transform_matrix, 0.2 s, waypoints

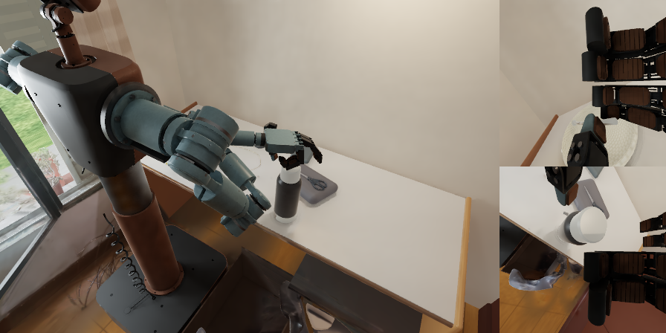R 344 -451 297, 0 0 -100, -17 99 0, 123, tips -76 -49 122, -114 -186 107, -91 -202 100, -14 -81 61, 5 -92 52. L 612 184 93, 82 57 -4, 56 -82 -15, 2, tips -72 86 96, -68 104 102, -38 90 79, -12 83 62, 8 92 53. Camera -352 -734 928, 63 40 -67, 54 -84 0
right matrix: -0.985 -0.171 0.000 0.344 -0.171 0.985 0.000 -0.451 0.000 0.000 -1.000 0.297; gripper: 0.123; thumb: -0.076 -0.049 0.122; index: -0.114 -0.186 0.107; middle: -0.091 -0.202 0.100; ring: -0.014 -0.081 0.061; little: 0.005 -0.092 0.052
left matrix: 0.122 0.557 0.821 0.612 -0.100 -0.816 0.569 0.184 0.987 -0.152 -0.044 0.093; gripper: 0.002; thumb: -0.072 0.086 0.096; index: -0.068 0.104 0.102; middle: -0.038 0.090 0.079; ring: -0.012 0.083 0.062; little: 0.008 0.092 0.053

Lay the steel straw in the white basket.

right matrix: -0.984 -0.178 0.004 0.346 -0.178 0.984 -0.001 -0.450 -0.003 -0.002 -1.000 0.298; gripper: 0.125; index: -0.113 -0.185 0.107; middle: -0.091 -0.201 0.101; ring: -0.014 -0.082 0.062; little: 0.005 -0.092 0.053
left matrix: 0.123 0.557 0.822 0.613 -0.101 -0.816 0.568 0.184 0.987 -0.153 -0.044 0.092; gripper: 0.000; thumb: -0.071 0.085 0.097; ring: -0.012 0.082 0.061
